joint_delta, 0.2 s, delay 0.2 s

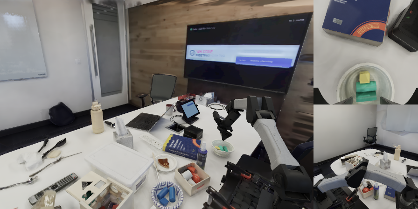R joints -55 156 135 -61 -24 -86, 334 -431 134, 42 12 -90, 51 -85 12, 50. Camera 92 542 669, 62 -71 -34, -75 -66 3

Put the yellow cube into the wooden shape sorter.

R518582547525510537497
